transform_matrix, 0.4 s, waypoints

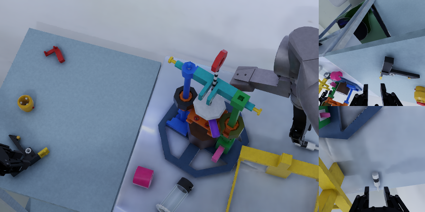R 544 -205 58, -6 -26 -96, 98 -22 -1, 29. L 321 327 67, 30 -52 -80, 50 80 -33, 24. Camera 104 -29 1031, 39 12 -91, 29 -96 0
right matrix: 0.212 0.975 -0.065 0.544 0.940 -0.222 -0.258 -0.205 -0.266 -0.006 -0.964 0.058; gripper: 0.029
left matrix: -0.812 0.503 0.297 0.321 0.304 0.799 -0.519 0.327 -0.499 -0.331 -0.801 0.067; gripper: 0.024

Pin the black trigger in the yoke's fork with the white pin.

right matrix: 0.213 0.975 -0.065 0.544 0.940 -0.222 -0.259 -0.205 -0.267 -0.006 -0.964 0.058
left matrix: -0.775 0.551 0.309 0.307 0.405 0.809 -0.426 0.362 -0.485 -0.205 -0.850 0.060; gripper: 0.025
